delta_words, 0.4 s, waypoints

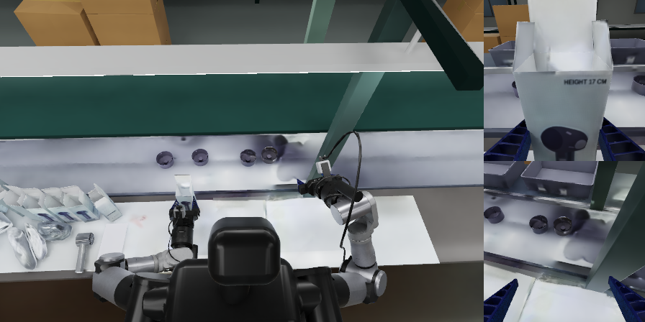R 286 976 550, -26 59 77, 95 2 30, 103. L -234 1173 549, -4 5 100, 100 0 4, 65. Camera 1321, 1 84 54, 100 -2 0

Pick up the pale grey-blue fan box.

L left 2 down 18 near 2 tipaway 3 tipleft 1 close 5
